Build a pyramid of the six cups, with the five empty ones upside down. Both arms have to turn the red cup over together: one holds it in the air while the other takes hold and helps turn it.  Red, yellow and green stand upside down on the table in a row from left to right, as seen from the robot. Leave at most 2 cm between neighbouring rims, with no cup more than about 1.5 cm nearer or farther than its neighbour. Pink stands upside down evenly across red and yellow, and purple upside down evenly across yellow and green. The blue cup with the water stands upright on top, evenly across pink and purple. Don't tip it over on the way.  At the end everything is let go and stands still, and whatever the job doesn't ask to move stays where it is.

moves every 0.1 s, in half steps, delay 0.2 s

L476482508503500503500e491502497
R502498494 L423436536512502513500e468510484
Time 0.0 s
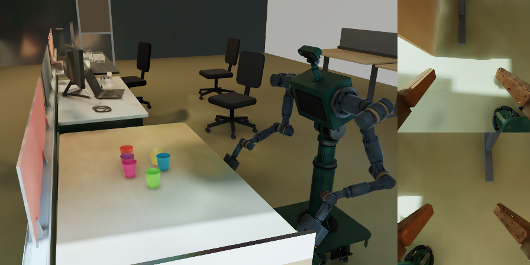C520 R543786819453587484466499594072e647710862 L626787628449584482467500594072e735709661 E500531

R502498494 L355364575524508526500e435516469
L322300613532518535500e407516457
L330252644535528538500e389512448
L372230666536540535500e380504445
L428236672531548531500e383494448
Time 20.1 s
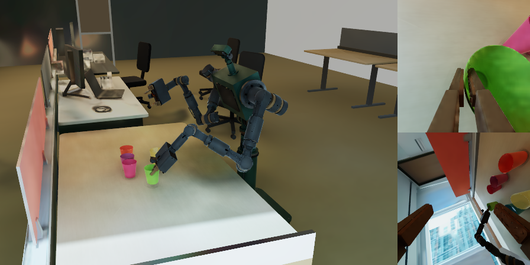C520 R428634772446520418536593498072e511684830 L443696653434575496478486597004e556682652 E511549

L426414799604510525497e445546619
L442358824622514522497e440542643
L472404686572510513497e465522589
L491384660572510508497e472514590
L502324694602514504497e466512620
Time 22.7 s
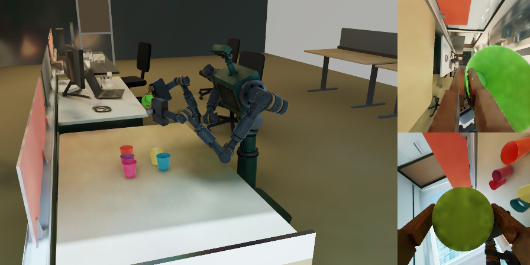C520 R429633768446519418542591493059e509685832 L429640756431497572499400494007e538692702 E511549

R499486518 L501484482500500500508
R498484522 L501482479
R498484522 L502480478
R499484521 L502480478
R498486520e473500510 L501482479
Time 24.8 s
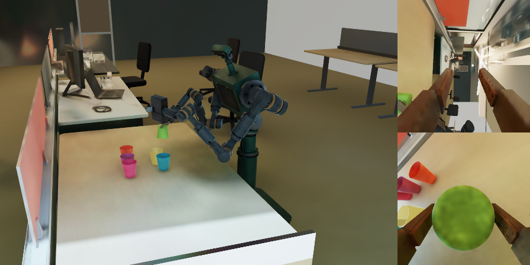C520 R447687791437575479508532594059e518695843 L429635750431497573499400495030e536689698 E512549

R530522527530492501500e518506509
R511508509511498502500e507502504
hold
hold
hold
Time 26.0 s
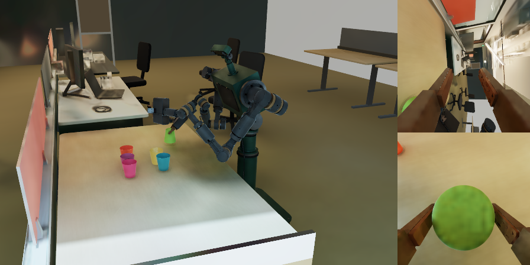C520 R456695799436576499500501600059e524697846 L432650758435523572505406534030e534687693 E512549

L529636464388518517500e482468452
L526620436391518514500e484470453
L523596418400516512500e486470457
L520566419415514510500e489474463
L515540432436510506500e492480474
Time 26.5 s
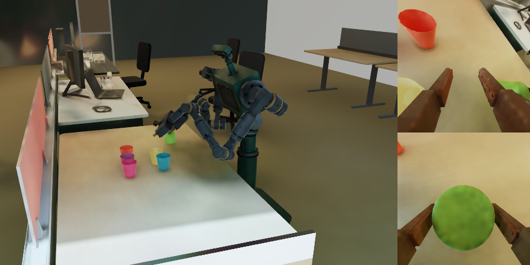C520 R456695799436576499500501600059e524697846 L440684746437571531525481595030e530680682 E512549

L508520458463506504500e495488485
L502506485487502502500e500494493
hold
hold
hold
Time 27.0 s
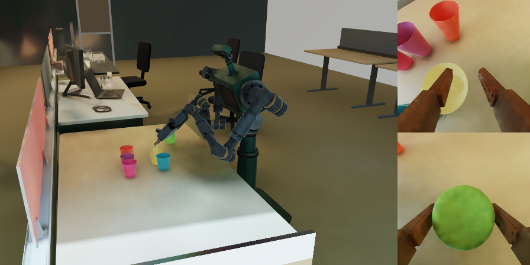C520 R456695799436576499500501600059e524697846 L442690737435575511530512595030e529677677 E512549

hold
R500508500 L501512498
R500514500 L502524497
R503516499499500497500 L503530495e525542529
R503514499 L504524498e527548541
R500512500 L504526505
R500510500 L502526501
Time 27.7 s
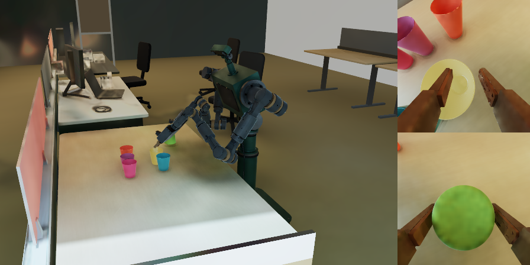C520 R456697799436576500500501600059e525698847 L441694735435575510529513595030e532681679 E512549

R500510500 L501526498e523532532
R500506500 L502516501e521534543
R500506500 L503512507501500498484
R500506500 L502510501500500500484
R500504500500500500514 L500506500500500500477e511516528
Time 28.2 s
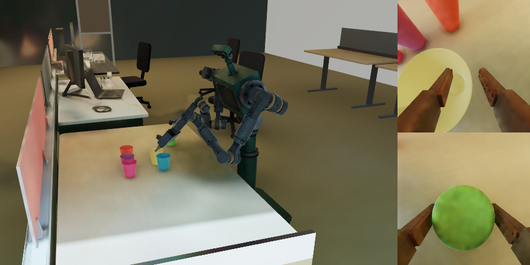C520 R456699799436577500500501600059e525699849 L442700736435575510529512595023e537689687 E512549

R500502500500500500513 L500502500501500498483e511518537
R500500500500500500507 L501500505501500498492
hold
R500488500 L500492500
R500476500 L500486500e500506523
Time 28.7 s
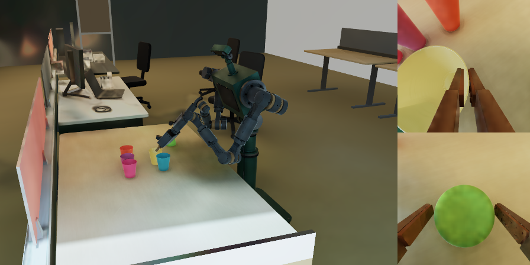C520 R456700799436577500500501600071e525699848 L442700735435576510529512595004e539691692 E512549

R500470500 L500482500e501506529
R500470500 L501484503
R498470499 L500482500
R499470497 L500482500
R501480498 L499488502e499502518
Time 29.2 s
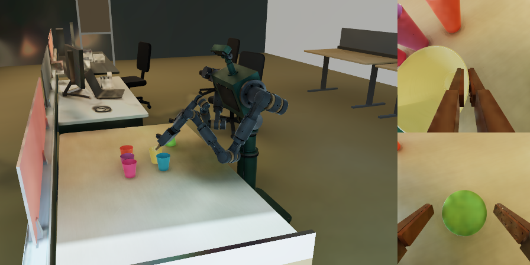C520 R456695799436577500500500600071e524697846 L442697735436576509529513595004e538691695 E512549

R500492500 L499494502e503504518
hold
hold
hold
R493496491494500499500e497498498
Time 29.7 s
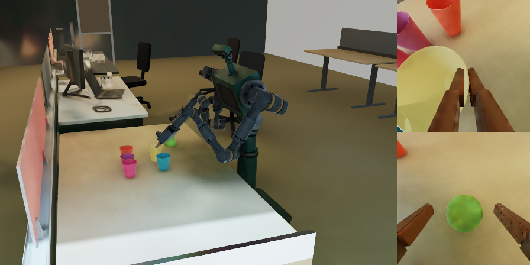C520 R456691799436577500500500600071e522695843 L442695735436576510529513595004e537691697 E512549

R477488472476502497500e491494492
R458470449452508495500e483490485
R443448431432512490500e477484477
R434422419415514487500e472478472
R432392418403516484500e473476470
R435368429397516478500e475474469
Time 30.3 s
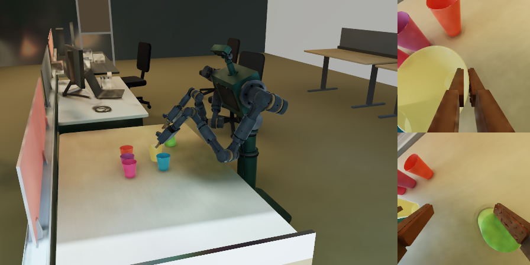C520 R446683787440575472508541591071e519693840 L442695735436576510529513595004e537691697 E512549

R443352447398514476500e475472469
R451348469404510478500e480474472
R461360488416508480500e484478476
R470390503436506483500e488482481
R483434506462502489500e493488489
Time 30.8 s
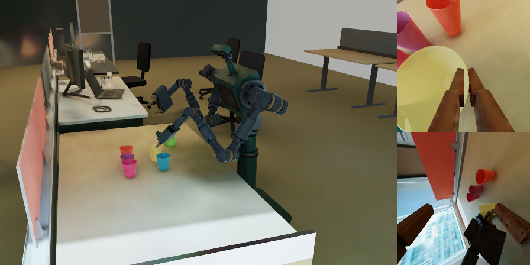C520 R430643771445531423532594514072e513686832 L442695735436576510529513595004e537691697 E512549

R493474503486500496500e497494493
R497494501
R500500500
hold
hold
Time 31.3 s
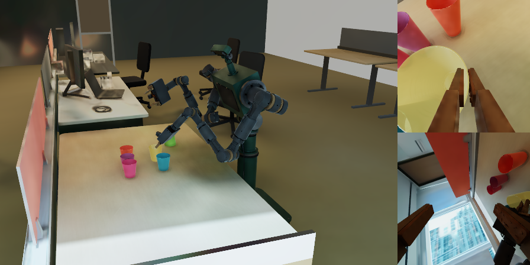C520 R427635772445520419537593498072e511684830 L442695735436576510529513595004e537691697 E512549

hold
L496492502507498500497e499500502
L484468511525490501497e491492511
L468434523548482501497e479482523
L456400534567478500497e470474535
L455372541583474498497e463466546
L457348544594476495497e462460552
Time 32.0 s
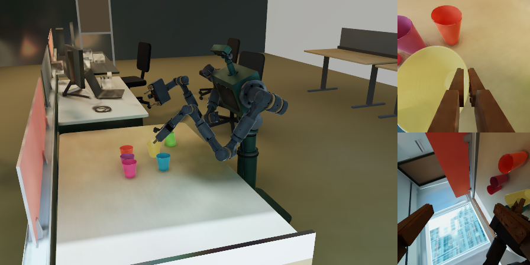C520 R427635772445520419537593498072e511684830 L437685739434572523520488597004e534689701 E512549

L466332542596480495497e463456555
L477328535596486492497e467456555
L486336527591492491497e473456554
L495356516579496493497e479462548
L500390507560500494497e486470536
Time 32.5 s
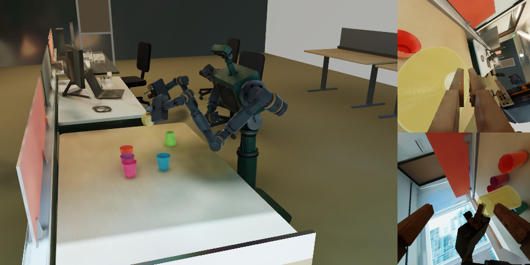C520 R428635772445520419537593498072e511684830 L429644750431538561501416554004e526679713 E512549

L501434503535500495497e489480522
L502474501513500498497e497492510
L502494501
hold
hold
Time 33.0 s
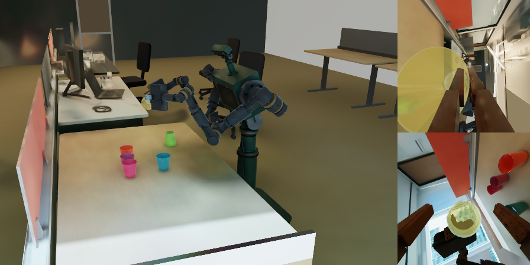C520 R428635772445520419537593498072e512684830 L429624751431516571497402519004e523673721 E512549

hold
R508496491502504501500 L499500509
R516494484505508503500 L499500518
R514496476 L500500523
R506498474e488506509 L499502525
R501500479e480508514 L501502522
R497504489 L501502514
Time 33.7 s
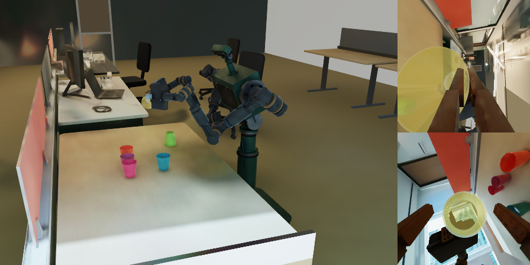C520 R430633768442520421535594497072e514683829 L429624755431515571498402519004e523673723 E512549

R501502491 L499502509
R500500496499500497484 L500500504
R501500498499500497484e488506509
R500500500500500500491e486508512
R499500502500500500494
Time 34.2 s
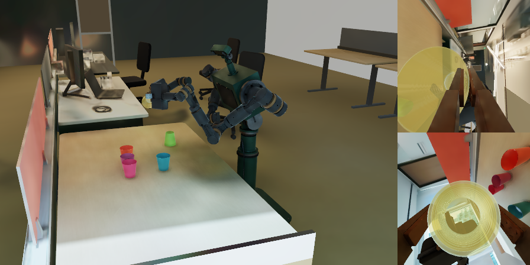C520 R430633766442520421536593498063e512684830 L429624757431515571498402519004e524673725 E512549

R500498500500500500494 L500498500500500500527
R500500500500500500494 L500498500500500500527
R499494509500500500504 L501492491500500500520
R499486521 L501486479500500500508
R498482522 L500482477
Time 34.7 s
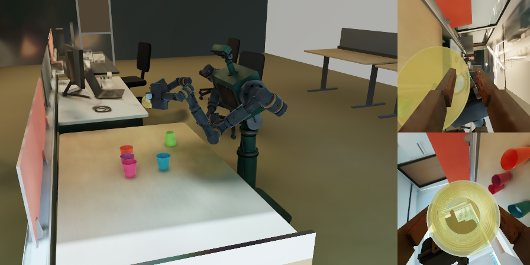C520 R430633766443521421536593499061e510685831 L429624757431516571497402519030e523672724 E512549

R498482522 L500482477
R500484523 L500482477
R500484523 L501482475
R499486518 L500486481
R498494508 L500494493
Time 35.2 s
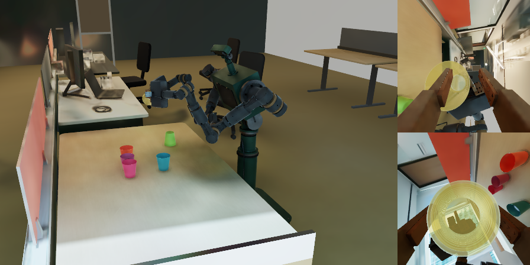C520 R430630772443521421536593498061e507683831 L429620752431515571498402519030e521670721 E512549

hold
hold
hold
R506520490511500502500e503502502
R522576471540496507500e513508505
R545644459574490512500e523516512
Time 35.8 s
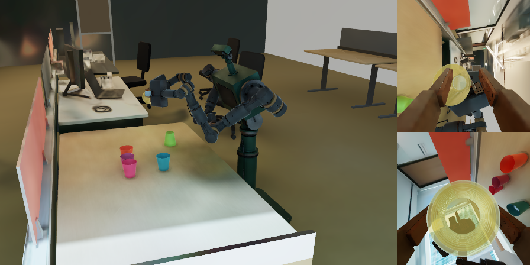C520 R430629773442521421536593499061e506683831 L429619750431515571498402519030e521669720 E512549

R567692465600486515500e533522515
R584710492616480520500e543524518
R595698524621476523500e547524519
R595664547617476523500e548522517
R586620558603480519500e545516515
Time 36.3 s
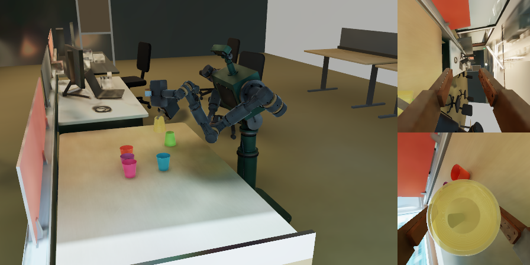C520 R446672768443568454518565574061e513687834 L429619750431515571498402519030e521669720 E512549

R569576553579484517500e536512510
R542540535547490512500e523508509
R516514512517496503500e510504503
R503502502
hold
